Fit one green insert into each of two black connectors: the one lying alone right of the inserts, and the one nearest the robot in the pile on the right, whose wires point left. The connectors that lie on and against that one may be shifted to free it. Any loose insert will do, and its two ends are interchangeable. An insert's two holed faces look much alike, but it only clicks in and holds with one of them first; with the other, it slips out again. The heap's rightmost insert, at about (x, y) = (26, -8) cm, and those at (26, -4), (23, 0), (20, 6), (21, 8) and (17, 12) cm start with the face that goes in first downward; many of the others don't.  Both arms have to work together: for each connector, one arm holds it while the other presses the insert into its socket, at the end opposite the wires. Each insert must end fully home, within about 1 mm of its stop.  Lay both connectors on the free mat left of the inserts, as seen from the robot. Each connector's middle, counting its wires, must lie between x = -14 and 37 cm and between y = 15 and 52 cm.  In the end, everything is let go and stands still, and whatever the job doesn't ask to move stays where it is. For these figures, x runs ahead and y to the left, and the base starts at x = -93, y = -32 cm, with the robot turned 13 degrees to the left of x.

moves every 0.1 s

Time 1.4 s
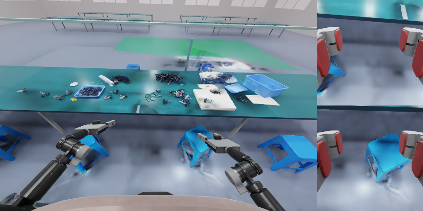C545 R600690362499568574600502500105e605625227 L395685385499566575600499502105e392623247 E500545

B505500500
B510500500
B515501500
B518501500
B519501500
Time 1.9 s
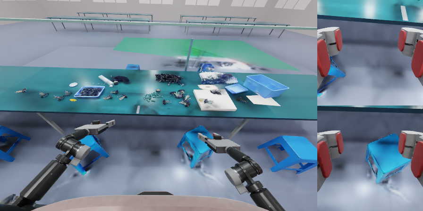C545 R599694361500568574600502499105e604629225 L395689386500566575600499501106e390627248 E500545

B519501500
B519501500
B519502500
B519502500
B518502500
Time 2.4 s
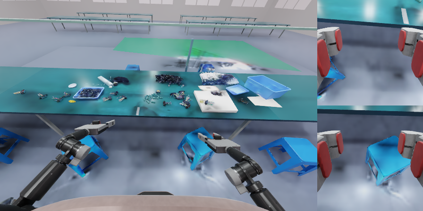C545 R599691361500568574600502499104e604625225 L395685386500566575600499501106e391623248 E500545

B518502500
B518502499
B519502500
B519502500
B519502500
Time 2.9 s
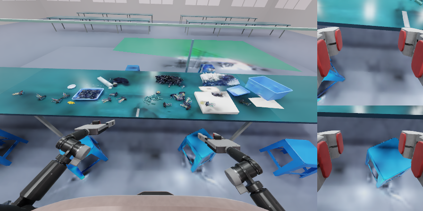C545 R596692360499568574600502500105e602626224 L392686384499566575600499502106e389624246 E500545

B519502500
B519502500
B519501500
B519501500
B518501500
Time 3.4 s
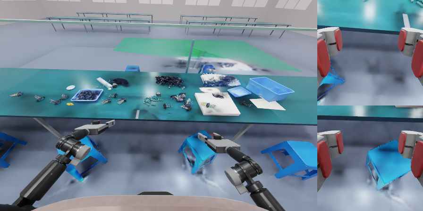C544 R598691360499568574600502500105e605626224 L394686383499566575600499502106e391623244 E500545

B518502500
B518502500
B519502500
B519502500
B519502500
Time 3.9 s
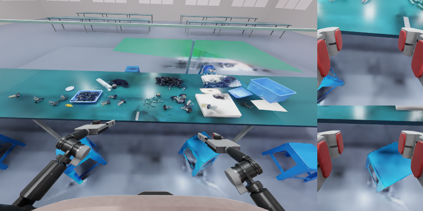C545 R599689362499568574600502500105e604624226 L394683386499566575600499502106e391621247 E500545

B519502500
B519502500
B519502500
B519502500
B518502500
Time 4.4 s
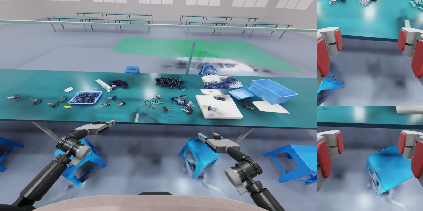C544 R604688368499568574600502500105e610622232 L399682391499566575600499502106e396620252 E500545

B518501500
B518501499
B518501500
B519502500
B519502500
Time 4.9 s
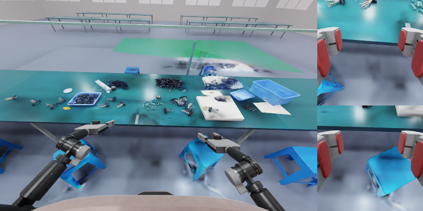C545 R599692361499568574600502500105e605627225 L395687385499566575600499502106e392624247 E500545

B519502500
B519502500
B519502500
B519502500
B519502500
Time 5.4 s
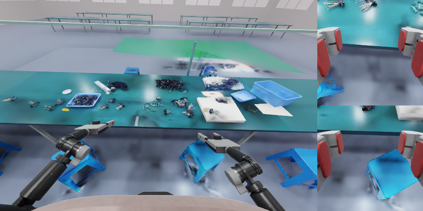C544 R601691361499568574600502499105e606626225 L396685385500566575600499501106e393623247 E500545

B518502500
B518502500
B518502500
B519502500
B519501500
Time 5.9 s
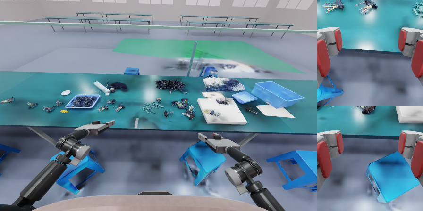C544 R600690362499568574600502499105e606625226 L396684386500566575600499502106e392622248 E500545

B519501500
B519501500
B519502500
B519502500
B519502499
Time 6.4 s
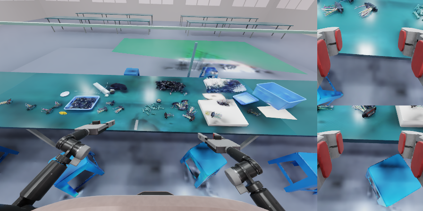C545 R597692361500568574600502499105e601627225 L393687387500566575600499501106e388624249 E500545

B518502499
B518502500
B518502500
B519502500
B519502500
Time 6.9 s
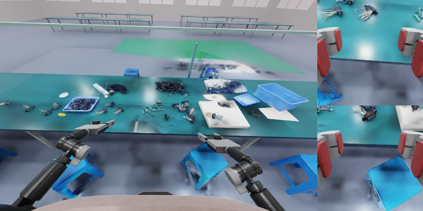C545 R601695362499568574600502499105e606630226 L396690386500566575600499501106e392627248 E500545

B519502500
B519502500
B519501500
B519501500
B519501500
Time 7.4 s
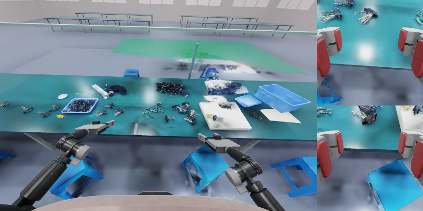C545 R601692363499568574600502500105e606627227 L396686387499566575600499502106e393624248 E500545

B518502500
B518502500
B518502500
B519502500
B519502500
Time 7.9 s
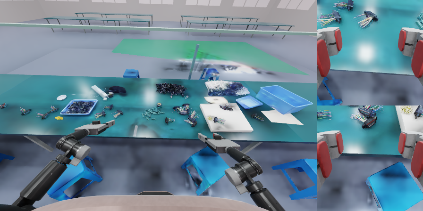C545 R593690362499568574600502499105e598625226 L389685387500566575600499501106e385623249 E500545

B519502500
B519502500
B519502500
B519502500
B519502499
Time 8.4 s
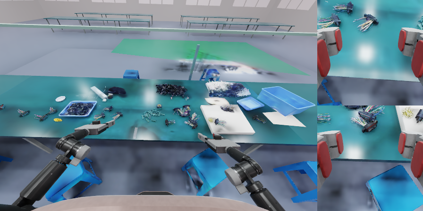C545 R601691362499568574600502500105e606625226 L396685385499566575600499502106e393623247 E500545

B518501499
B518501500
B518501500
B519502500
B519502500
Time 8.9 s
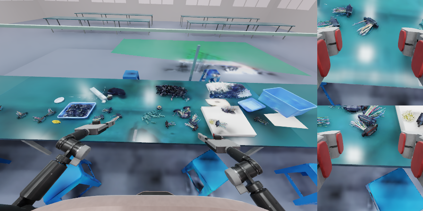C545 R599691364500568574600502499105e604626228 L395685389500566575600499501106e391623251 E500545

B519502500
B519502500
B519502500
B519502500
B519502500
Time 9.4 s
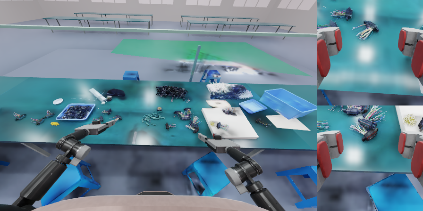C545 R599692356499568574600502500105e605627220 L395687379499566575600499502106e392624240 E500545

B518502500
B518502499
B518502500
B519502500
B519501500
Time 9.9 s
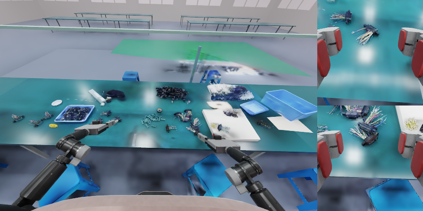C544 R599693363499568574600502501105e606627228 L394687386499566575600499503106e392625247 E500545

B519501500
B519501499
B518502500
B518502500
B518502500
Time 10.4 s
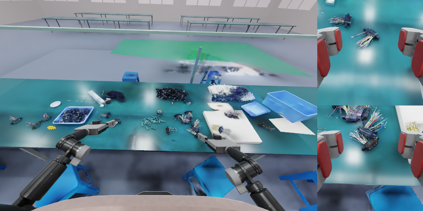C544 R594691362500568574600502499105e598626226 L390686388500566575600499501106e385623250 E500545

B519502500
B519502500
B519502500
B519502499
B519502500
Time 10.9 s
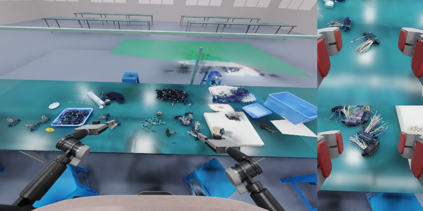C545 R600692361499568574600502499105e605626225 L395686386500566575600499502106e392624248 E500545

B519502500
B519502500
B518501500
B518501500
B518501500
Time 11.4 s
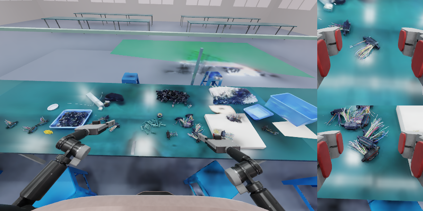C544 R599690363500568574600502499105e603625227 L395685389500566575600499501106e390623251 E500545

B519502500
B519502500
B519502500
B519502500
B519502500
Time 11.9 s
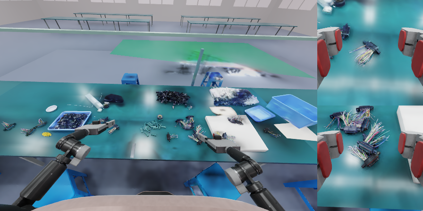C544 R603688362499568574600502499105e608623226 L398682386500566575600499501106e395620248 E500545

B519502499
B519502499
B518502500
B518502500
B518502500
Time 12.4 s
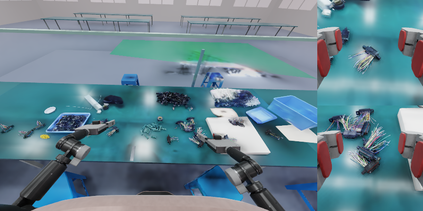C544 R598690362499568574600502500105e604625226 L394684386499566575600499502106e391622248 E500545

B519501500
B519501499
B519501499
B519502500
B519502500
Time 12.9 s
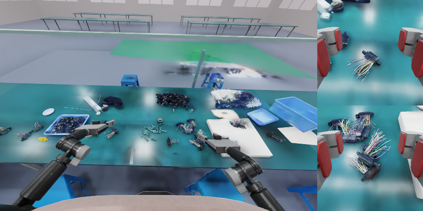C544 R596693362499568574600502500105e601628226 L391687385499566575600499502106e388625247 E500545

B519502500
B518502500
B518502499
B518502500
B519502500
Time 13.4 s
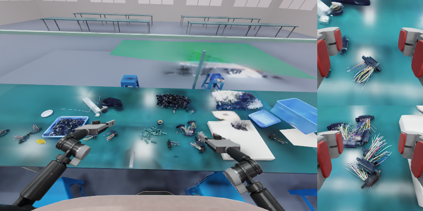C544 R599692362499568574600502500105e605627226 L395687386499566575600499502106e391624247 E500545

B519502500
B519502500
B519502500
B519501500
B519501500
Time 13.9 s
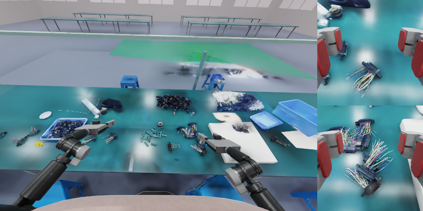C545 R598691364500568574600502499105e603626228 L393686389500566575600499501106e389624250 E500545

B519501500
B518502500
B518502500
B518502499
B519502499
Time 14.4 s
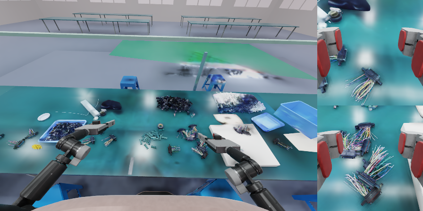C545 R600692362499568574600502500105e606627226 L396687385499566575600499502106e393624247 E500545

B519502500
B519502500
B519502500
B519502500
B519502500
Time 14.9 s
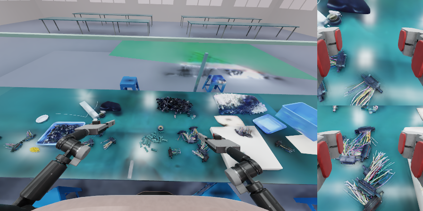C544 R598689364499568574600502500105e604624228 L394684387499566575600499502106e391622249 E500545

B518502500
B518501500
B518501500
B519501500
B519502500
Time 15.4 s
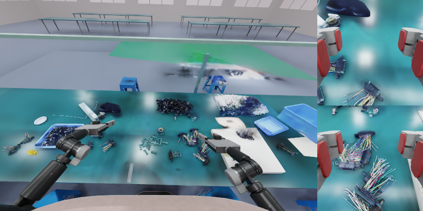C545 R605688362499568574600502499105e610623226 L401682386500566575600499501106e397620248 E500545

B519502499
B519502500
B519502500
B518502500
B518502500
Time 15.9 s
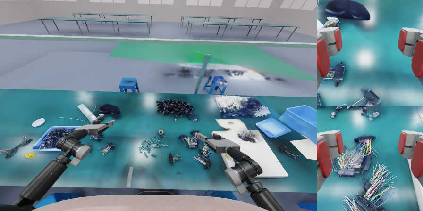C545 R599690362499568574600502500105e605625226 L394684384499566575600499503106e392622246 E500545

B518502500
B519502500
B519502499
B519501500
B519501500
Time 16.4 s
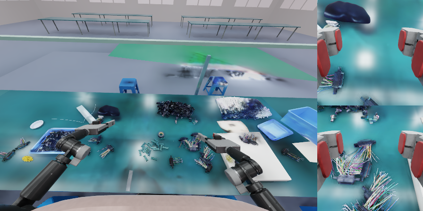C544 R600690364499568574600502501105e606624228 L395684386499566575600499503106e393622248 E500545

B519501500
B519502500
B519502500
B513502500
B508501500
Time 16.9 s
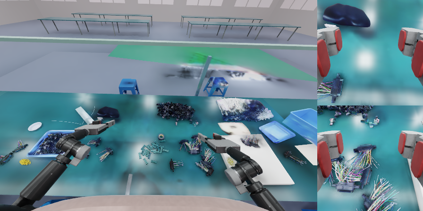C545 R603693362499568574600502500105e609628226 L398687386499566575600499502106e395625247 E500545

hold
hold
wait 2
R500501499499501502500e501500502
R499503497497504507500e505500506
R497504495493508512500e509499512
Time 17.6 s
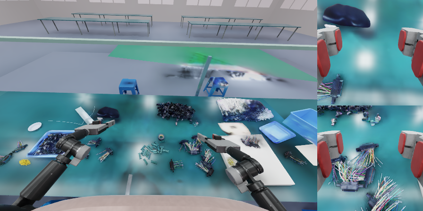C545 R602694361497569572600506498105e610628227 L398687385499566575600499502106e395625247 E500545

R493505490490511517500e513499518
R486504486488513520500e516497519
R480502481486512521500e517496522
R475498476484510520500e518494523
R474496472483509518500e518493523
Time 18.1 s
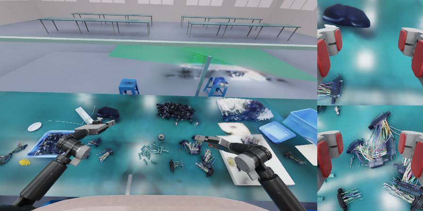C545 R592696349482584552586539467105e618626238 L398687385499566575600499502106e395625247 E500545

R474494468484507515500e516493520
R478491470486505511500e514493517
R484492475489502507500e511494514
R491494485494501504500e506496508
R497498495498501502500e502499503
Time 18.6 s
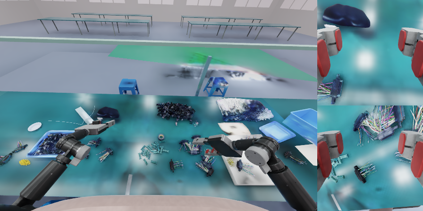C545 R584693337472589536577544453105e624623245 L398687385499566575600499502106e395625247 E500545

hold
hold
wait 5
R495502499499500501500e500499503
R484508495496501504500e500499507
R471515490491503508500e500498511
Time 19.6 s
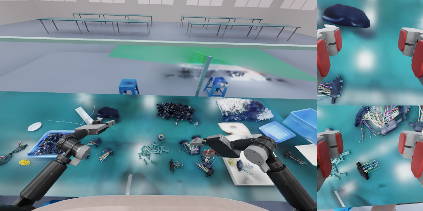C545 R579695336468589532574545450105e624622247 L398687386499566575600499502106e395625247 E500545

R461520485488505510500e500496515
R455523481485507512500e500496517
R453525476481509513500e499494520
R456524474478512513500e499493521
R460521475477515512500e499492521
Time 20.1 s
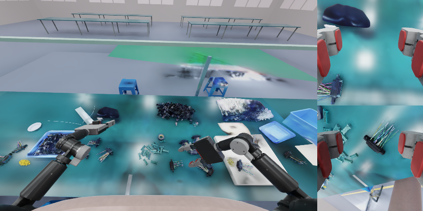C545 R554707323450586509551538423105e624619256 L398688385499566575600499502106e395625247 E500545

R467520476477517510500e500492520
R473516479477519508500e500491519
R481514485478519506500e499491518
R488512491481518504500e499491517
R492509495484516503500e500492513
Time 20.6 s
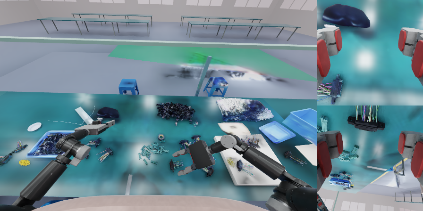C545 R542715315439579495517507402105e624615266 L398688385499566575600499502106e395625247 E500545

R496507497488512502500e500494510
R499504500494507500500e500497505
R500501500498503500500e500499501
hold
hold
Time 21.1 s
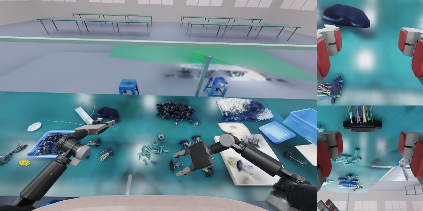C545 R541717314438578494507498400105e623614268 L398688385499566575600499502106e395625247 E500545

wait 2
R500502501e498499502
R499506504e494498506
R498510506e490497510
R496511507e486495513
R496512508e484494514
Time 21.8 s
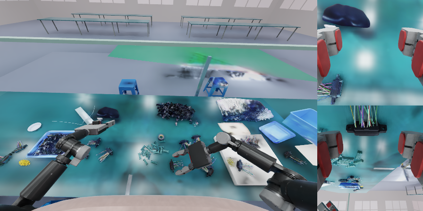C545 R540721317438578494507498400105e620612272 L398688385499566575600499502106e395625247 E500545

R496513507e483493515
R497511505500501500500e486493513
R498508504e489494510
R499504502e492496507
Re497499502
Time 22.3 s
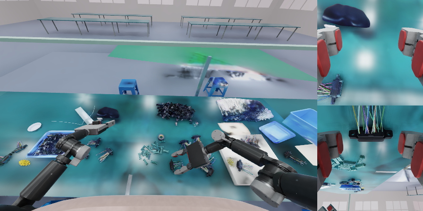C545 R539726319438578494507498400105e613609278 L398688385499566575600499502106e395625247 E500545

hold
hold
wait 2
R497505499
R494510498
R493507498499501500500
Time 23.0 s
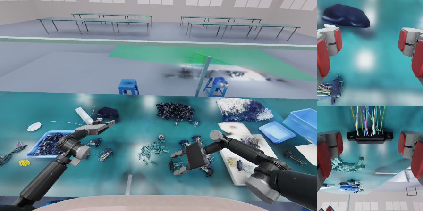C545 R538728319438578494507498400105e610609279 L398688385499566575600499502106e395625247 E500545

R493505499
R493507500e488497504
R495504500
R496505500 Le499503500
R496505500 Le500501500
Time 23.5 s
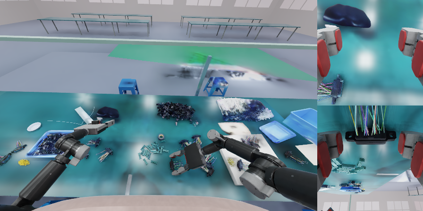C544 R531726318438578496504497400105e601603280 L395683387500566575600499501106e390622249 E500545

R496504499
R497504500
R498503500
R499503501 Le500502500
R500501500500500500480 Le500499500
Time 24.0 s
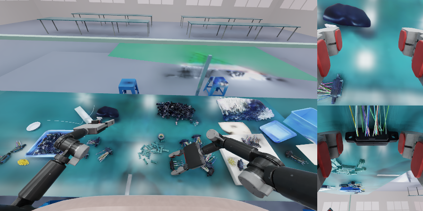C545 R528727315438578495505498400105e597604277 L392683383500566575600499501106e388623245 E500545

R500501500500500500480
hold
R500500500500500500506
R500500500500500500506
R500500500500500500506
R500498500500500500506
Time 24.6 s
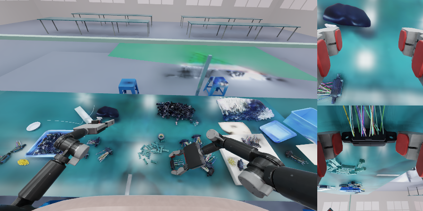C545 R528727315438578495505497400086e597604277 L392683383500566575600499501106e388623245 E500545

R500495500500500500506
R500491500501500500506
R500487499500500500506
R500485500500500500506
R500486500500500500506 L500502500
